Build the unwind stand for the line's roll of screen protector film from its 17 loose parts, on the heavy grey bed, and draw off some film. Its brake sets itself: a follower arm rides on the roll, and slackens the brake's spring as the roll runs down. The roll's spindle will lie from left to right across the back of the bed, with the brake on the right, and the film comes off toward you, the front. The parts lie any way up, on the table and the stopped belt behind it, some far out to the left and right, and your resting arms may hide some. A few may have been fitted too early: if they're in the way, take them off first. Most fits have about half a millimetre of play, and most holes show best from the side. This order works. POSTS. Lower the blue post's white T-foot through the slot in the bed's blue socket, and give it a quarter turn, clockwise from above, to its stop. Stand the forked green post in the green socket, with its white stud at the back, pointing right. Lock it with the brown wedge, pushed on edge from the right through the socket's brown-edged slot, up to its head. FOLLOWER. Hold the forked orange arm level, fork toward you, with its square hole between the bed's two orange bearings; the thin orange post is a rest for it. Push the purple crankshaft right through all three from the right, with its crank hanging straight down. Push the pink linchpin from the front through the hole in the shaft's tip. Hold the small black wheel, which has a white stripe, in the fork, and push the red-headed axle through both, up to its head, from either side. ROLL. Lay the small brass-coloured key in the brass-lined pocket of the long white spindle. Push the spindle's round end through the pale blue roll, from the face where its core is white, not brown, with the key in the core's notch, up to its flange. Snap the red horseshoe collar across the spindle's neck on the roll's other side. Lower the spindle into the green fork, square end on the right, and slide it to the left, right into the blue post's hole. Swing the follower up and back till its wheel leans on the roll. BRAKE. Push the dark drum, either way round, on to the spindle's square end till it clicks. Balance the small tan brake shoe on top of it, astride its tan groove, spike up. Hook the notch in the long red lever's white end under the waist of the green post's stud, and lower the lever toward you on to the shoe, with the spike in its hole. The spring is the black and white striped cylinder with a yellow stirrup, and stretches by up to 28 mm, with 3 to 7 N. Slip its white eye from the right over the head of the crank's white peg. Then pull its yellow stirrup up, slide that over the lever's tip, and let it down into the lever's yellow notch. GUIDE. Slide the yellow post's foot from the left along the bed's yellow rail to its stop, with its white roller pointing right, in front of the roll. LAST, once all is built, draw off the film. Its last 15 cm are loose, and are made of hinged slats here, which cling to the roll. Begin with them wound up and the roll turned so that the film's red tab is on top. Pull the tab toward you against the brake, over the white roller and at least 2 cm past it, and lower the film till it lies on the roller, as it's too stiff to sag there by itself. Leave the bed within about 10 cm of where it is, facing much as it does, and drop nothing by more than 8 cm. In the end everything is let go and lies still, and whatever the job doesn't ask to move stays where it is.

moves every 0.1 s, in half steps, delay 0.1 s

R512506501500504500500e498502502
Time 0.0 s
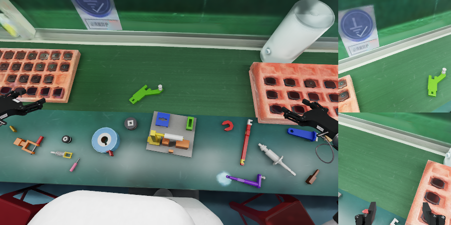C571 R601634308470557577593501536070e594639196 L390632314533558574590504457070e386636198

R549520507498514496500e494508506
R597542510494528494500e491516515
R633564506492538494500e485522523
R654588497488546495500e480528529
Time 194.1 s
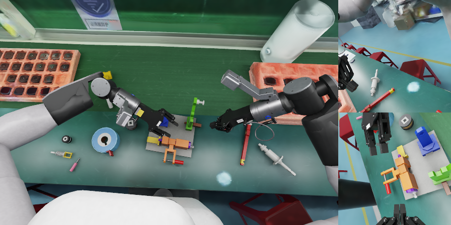C571 R535646292434574490541547578000e614610230 L504652289583535457445548432040e389610270

L500502500e502504500
L506502496498500498500e504510498
L515502487496500498500e506520496
L523502479494500498500e508530494
L528498470492500496500e509540487
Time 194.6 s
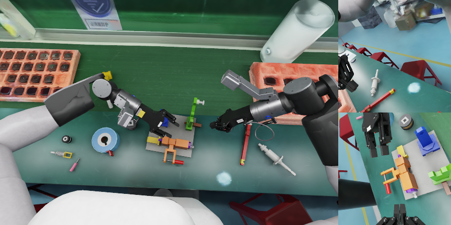C571 R535646292434574490541547578000e614610230 L506652288584534457446547430040e389613269

L532498468490500497500e511548481
L534496466488498497500e513556475
L534492466486494495500e512562467
L532490468486490495500e511566457
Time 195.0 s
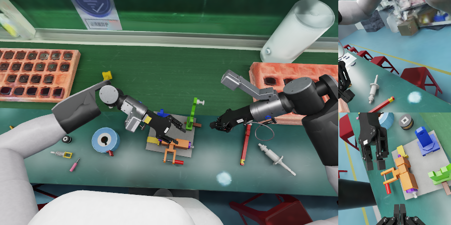C571 R535646292434574490541547578000e614610230 L512652283585530457448543426040e391622265

L528490474484488495500e513568449
L523488481482486495500e516570441
L515492489480480497500e516570429
L506494496480476499500e515566419
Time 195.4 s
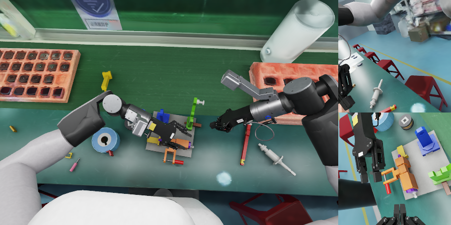C571 R535646292434574490541547578000e614610230 L517651279589524462456534417040e394635254

L492500504478472499500e516560409
L479508513474468502500e516554401
L463522516470466506500e518546393
L449532519469462510500e517534387
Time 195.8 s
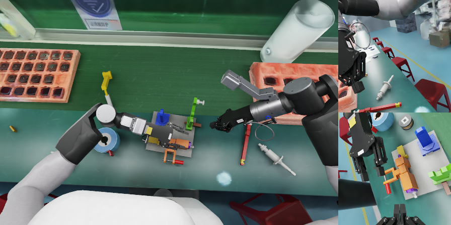C571 R535646292434574490541547578000e614610230 L514652281595522478473519406040e396646236

L433544518467458512500e517524381
L419556513465458516500e517512377
L404566504463458520500e517500379
L391572495463456522500e515488381
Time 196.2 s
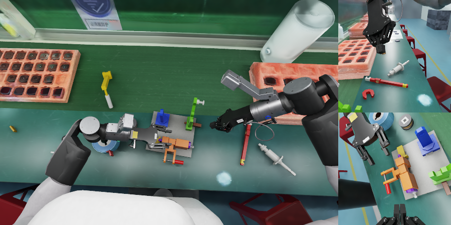C571 R535646292434574490541547578000e614610230 L500662285595530499501495400040e399650213

L383576481461456524500e515476383
L376578467460458527500e515466389
L373576456462460526500e514460397
L372570444462462528500e514452405
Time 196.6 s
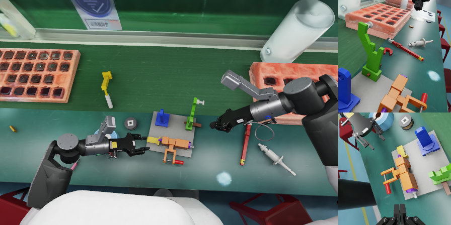C571 R535646292434574490541547578000e614610230 L476678282586549516533472410040e402645191

L376562433464464528500e513448413
L382548431468468528500e511448425
L392540430470472526500e510448435
L404530434473476524500e509452447
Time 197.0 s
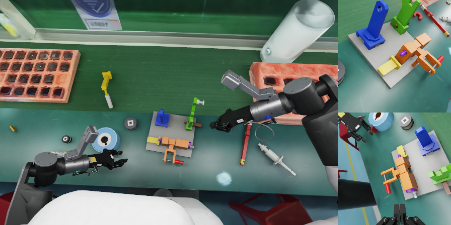C571 R535646292434574490541547578000e614610230 L452690270569569520559462429040e404636175

L418522439477480521500e509458457
L435514450481484517500e508464467
L454508463487488513500e505474478
L473504478492494506500e503484486
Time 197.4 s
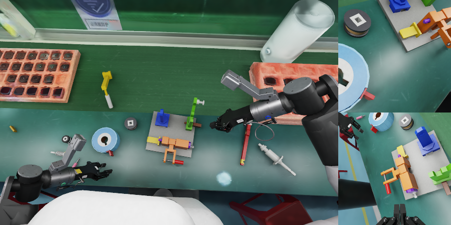C571 R535646292434574490541547578000e614610230 L436694259556581517573461444040e406628167

L489500489e504494494
L496500496
hold
hold
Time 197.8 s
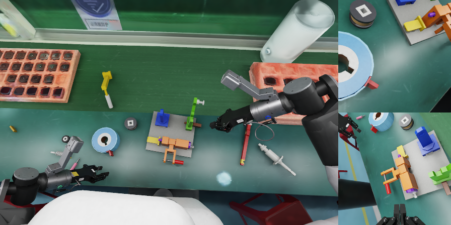C571 R535646292434574490541547578000e614610230 L434694257554582516575461446040e406626166

hold
L446514499503494516500e506494492
L325534491507486552500e513478477
L230532470507482578500e518464469
L265510458502486566500e514468473
L390498471500492530500e507484488
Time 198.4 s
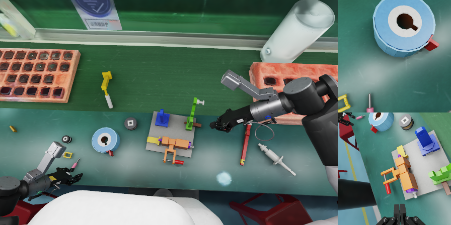C571 R535646292434574490541547578000e614610230 L398699254519595523587494451040e408622162

L475498491
hold
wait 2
L507512514502500498500e489506509
L518536539504500496500e473516524
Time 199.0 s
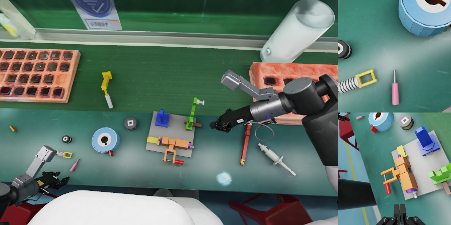C571 R535646292434574490541547578000e614610230 L389699252511596524588501453040e409621161

L523544543e470520528
L516524525e483512517
L506506508
hold
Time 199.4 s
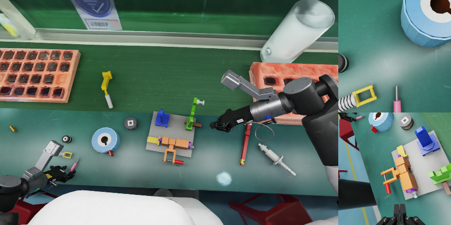C571 R535646292434574490541547578000e614610230 L392705258513596525588501453040e405623164

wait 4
L502504500500500500492
L502508500500500500492
L502510502500500502494
L500508502
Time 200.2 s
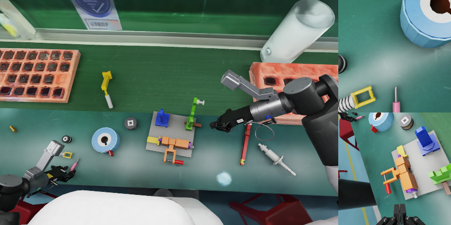C571 R535646292434574490541547578000e614610230 L393706258513596525588500453033e405624165

L502508502
L500508500498500500489e490498505
L500508502498500500489e490498505
L500508502500500500493
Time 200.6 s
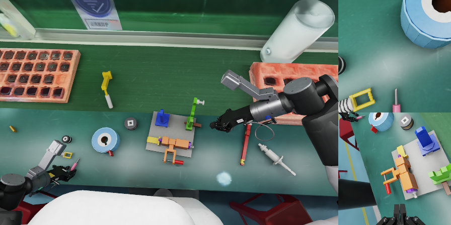C571 R535646292434574490541547578000e614610230 L393707259512596525588501453026e405624165

L500506500
hold
hold
hold
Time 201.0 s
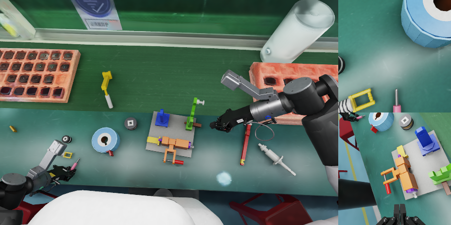C571 R535646292434574490541547578000e614610230 L393708259512596525588501453022e404624166

hold
L500502500
L500502500500500500478
L500500500498500500478
L500500500500500500489
L500500502500500500490
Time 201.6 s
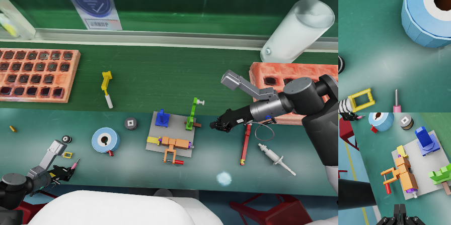C571 R535646292434574490541547578000e614610230 L393708259512596524589500454011e404624166

L500500500500500500490
L500500500500500500490
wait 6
L500460500
L500420500
L496438502
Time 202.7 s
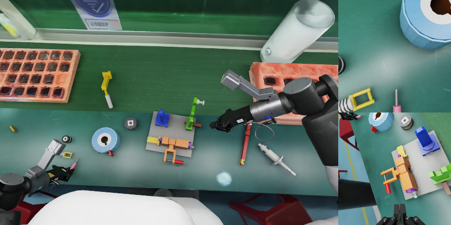C571 R535646292434574490541547578000e614610230 L393704259513596524589500454011e404623165

L496478500
hold
hold
hold
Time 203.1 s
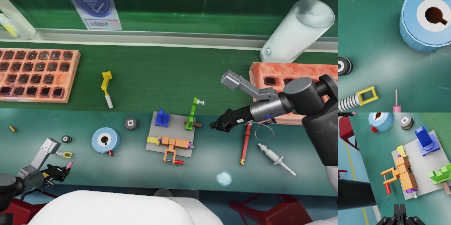C571 R535646292434574490541547578000e614610230 L393699259512596525588501453011e403621164

L510496505500498496490e498500502
L537484520505492484490e496502504
L564468536510488467490e496504504
L579456543512486459490e496506506
L577448545512486459490e496508506
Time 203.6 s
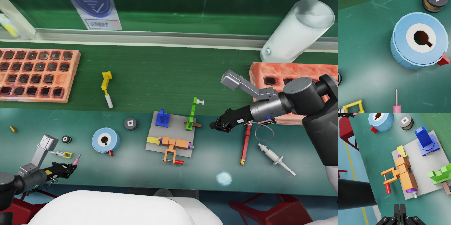C571 R535646292434574490541547578000e614610230 L403694263527592530590487459011e403621165

L568450538510488465490e498506504
L542464524507494478490e498504502
L515484509504498492490e500502502
L500496504
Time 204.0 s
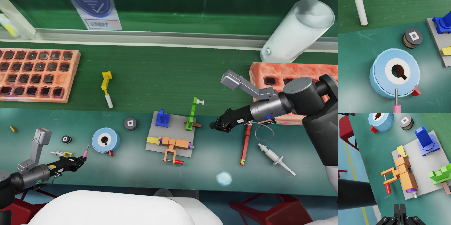C571 R535646292434574490541547578000e614610230 L415686269543582537588470464011e402622165

hold
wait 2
L506500506500500498490e498504504
L527500516502500492490e495508510
L554502529505502484490e489516517
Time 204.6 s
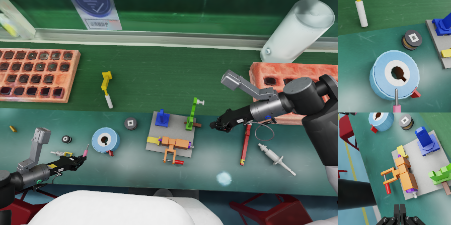C571 R535646292434574490541547578000e614610230 L416685270544581538588469464011e402623166

L579502539507504476490e485522525
L599500546506506470490e480528535
L615496549506506466490e477532544
L627496544502506464490e475532550
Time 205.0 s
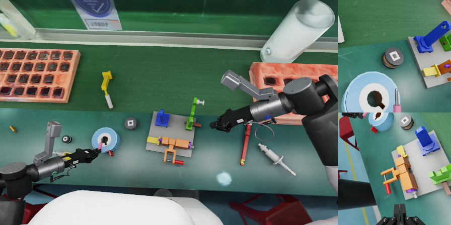C571 R535646292434574490541547578000e614610230 L432685279559570540580454461011e399627172

L632496534496506462490e473532554
L632496524492506464490e471528558
L627502510486506467490e472524562
L620508495478506471490e472522564
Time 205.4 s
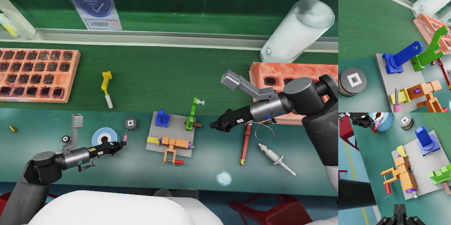C571 R535646292434574490541547578000e614610230 L458683285577553536564434462011e394633182

L607518481475508478490e474518564
L592524470473508484490e476512562
L576530461469508490490e477508557
L561534456470508494490e479504551
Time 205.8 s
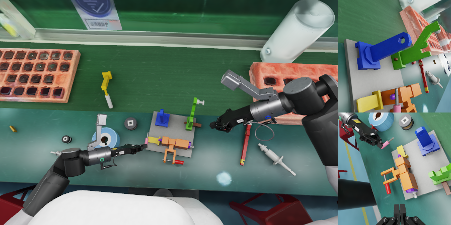C571 R535646292434574490541547578000e614610230 L479686281585546524551418474011e389636193

L547534455474508498490e483502545
L532534458476508501490e486500537
L520526467482506503490e490498527
L509518481490504503490e493498516
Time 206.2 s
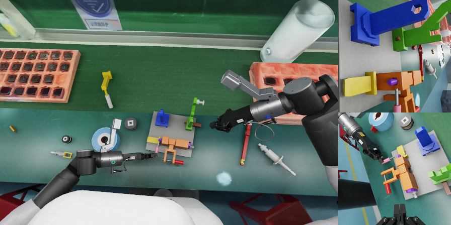C571 R535646292434574490541547578000e614610230 L488692273587548512549414488011e386637201

L504508492e496498506
L500504498
hold
hold
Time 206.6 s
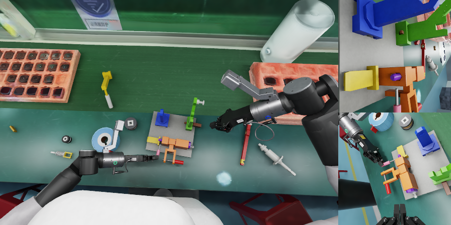C571 R535646292434574490541547578000e614610230 L489694271587549509549414490011e385637203

hold
L498500504
L498500508500498502490
L498502506
L500498506
L503498510
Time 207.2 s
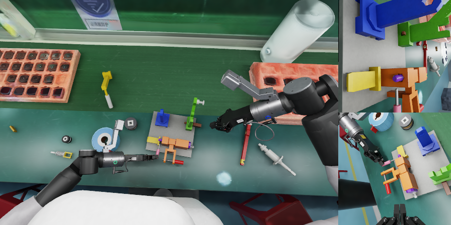C571 R535646292434574490541547578000e614610230 L488694272586550510550414490011e385637204

L503498510
L503500510
L502500506
L502500506
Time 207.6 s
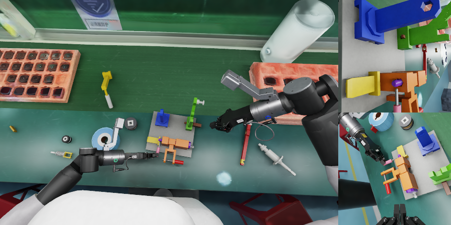C571 R535646292434574490541547578000e614610230 L489694274586550510550414490011e386638204

L502500506
L502500504
L502500504
L502500506
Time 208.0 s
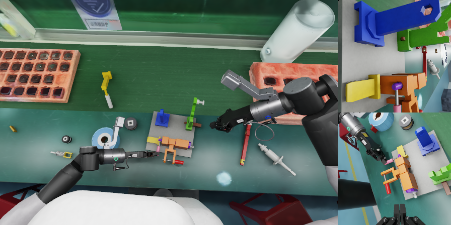C571 R535646292434574490541547578000e614610230 L489694275586549510550414490011e386638205

L502500506
L502500506
L502502508
L503502510
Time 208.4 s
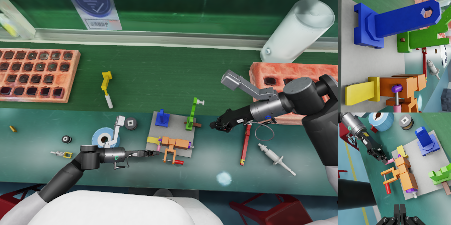C571 R535646292434574490541547578000e614610230 L489694276586549510550414490011e387639206

L503500510
L500500508
L500500508
L503500510
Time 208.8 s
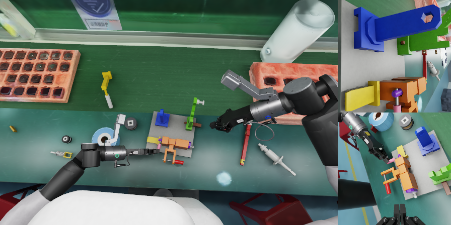C571 R535646292434574490541547578000e614610230 L490694278586549510550414490011e387640207

L503500510
L503500510
L503500510e495498512
L502500508e495496510
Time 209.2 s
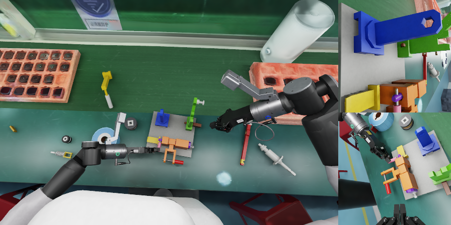C571 R535646292434574490541547578000e614610230 L490694280586549510550414490011e388641208

L500502504
L500502504
L500502506
L500500506
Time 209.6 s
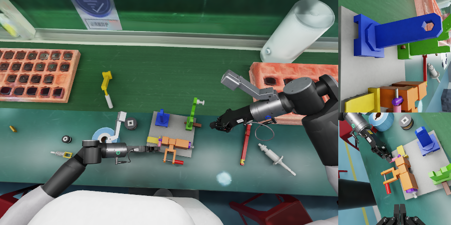C571 R535646292434574490541547578000e614610230 L490694281586549510550414490011e388641210

L500500506
L500500508
L500500508
L500500500
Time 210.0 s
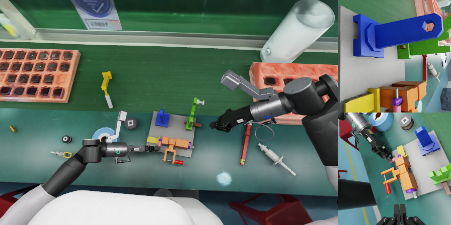C571 R535646292434574490541547578000e614610230 L490694281587549509550414490011e388641210

L500500500500500500490
hold
hold
hold
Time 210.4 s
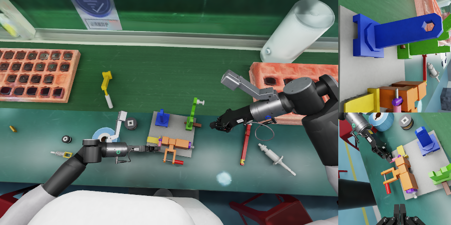C571 R535646292434574490541547578000e614610230 L490694281587549509550414490011e388641210

hold
L500500500500500500524
L500500500500500500524
L500500500500500500520
hold
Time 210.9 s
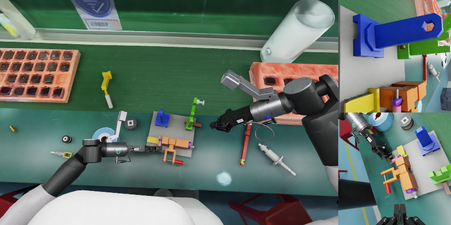C571 R535646292434574490541547578000e614610230 L490694281587549509550414490031e388641210

hold
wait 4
L470476498
L438452494
L441428494500500502536
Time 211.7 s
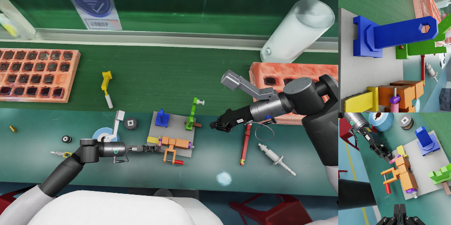C571 R535646292434574490541547578000e614610230 L487691281587549509549414491034e385638210

L461414492500502502536
L486444495502502502524e466456506
L492484498502502502506e482476507
L500502494
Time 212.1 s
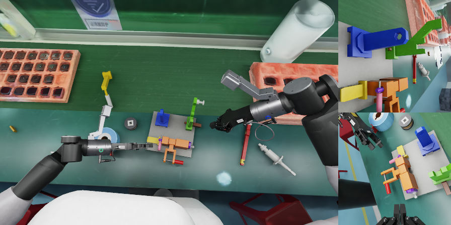C571 R535646292434574490541547578000e614610230 L480678281587549509550414490069e377629209

hold
hold
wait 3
R498504500e500502498
R496514500504498500500e498508496
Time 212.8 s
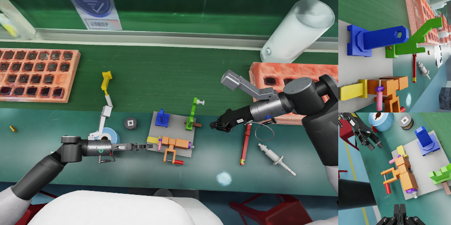C571 R535646292434574490541547578000e614610230 L480678280587549509550414490069e377628210

R492530498508494502500e496518492
R488548497510490503500e493526488
R484562495512488505500e491532485
R481570491514486507500e489538479
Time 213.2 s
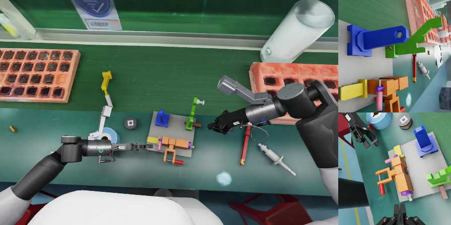C571 R534653293434574492537542583000e613613228 L480678280587549509550414490069e377628210

R477576485517486511500e486544469
R473582480519486513500e484546461
R472584472519488513500e483544451
R472582464519490513500e480540443
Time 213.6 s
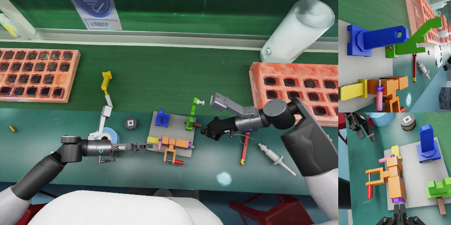C571 R529667291429571496525530592000e611621222 L480678280587549509550414490069e377628210

R471578458519492515500e480536435
R473574450517494517500e478530429
R477566443517498515500e477522423
R482560441517500513500e477514421
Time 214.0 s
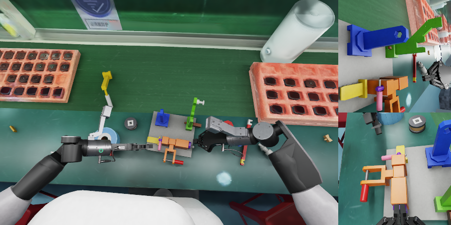C571 R524682284423564503517517597000e607628210 L480678280587549509550414490069e377628210

R484548435515500513500e477506423
R488540437513500513500e480500427
R492532438511500511500e480494435
R497526444508502507500e482490443
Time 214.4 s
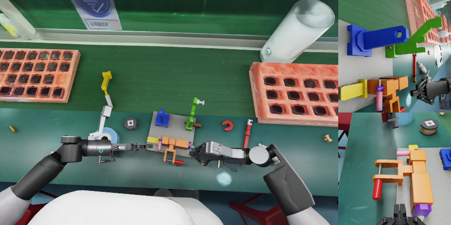C571 R521691273418556509515505599000e603629195 L480678280587549509550414490069e377628210

R497520454506502506500e485488453
R498512464504502506500e490490465
R499506478e493494478
R501504490e497496490
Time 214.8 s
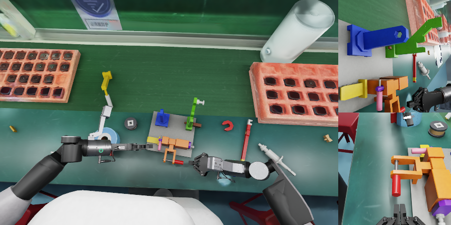C571 R521694265415552513515501599000e600627187 L480678280587549509550414490069e377628210

hold
hold
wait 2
R488496503e494508498
R470488506500500502500e484520497
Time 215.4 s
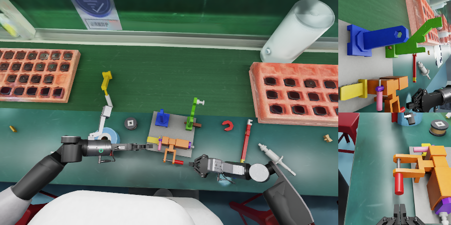C571 R521694264416552513516501599000e600627186 L480678280587549509550414490069e377628210

R462484508e480526497
R476488505e488516499
R492494502
hold
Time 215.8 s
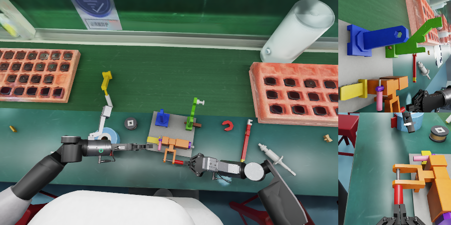C571 R516692265415551513516501599000e597630185 L480678280587549509550414490069e377628210

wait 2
R498500500500500502536
R498500500500500502536
R500500500500500500528
R500500500500500500509
